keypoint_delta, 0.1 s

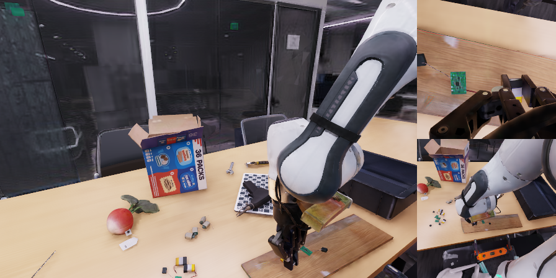R 192 448 373, 7 98 -20, -80 -6 -59, 21. Camera 506, -1 32 95, 100 2 0

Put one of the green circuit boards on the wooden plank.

R513511498481501499516504522
